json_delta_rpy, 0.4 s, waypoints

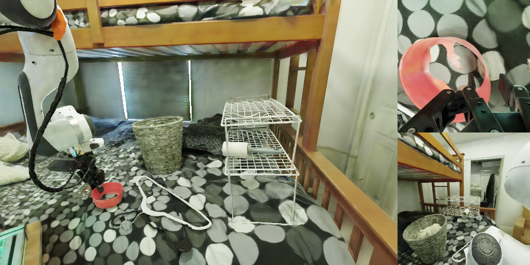R 304 320 56, 18 -10 -98, -46 87 -18, 35. Camera 226 -487 511, 57 77 -30, 80 -60 -1

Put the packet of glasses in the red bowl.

{"arm": {"position": {"x": -12.4, "y": 21.1, "z": 58.6}, "rotation": {"roll": 0.9, "pitch": 2.2, "yaw": 3.2}, "grip": 0.85}}
